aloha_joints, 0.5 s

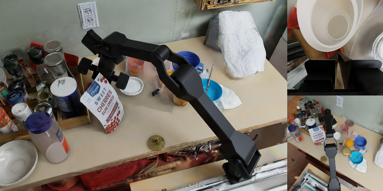R joints 36 145 129 -54 -5 64, 451 351 31, 23 27 -94, -42 -84 -34, 0. Camera -194 347 712, 62 -16 -77, -25 -97 0
[0.636, 2.536, 2.251, -0.934, -0.080, 1.124, 0.00]

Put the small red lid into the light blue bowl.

[0.647, 2.587, 2.324, -0.972, -0.064, 1.170, 0.00]
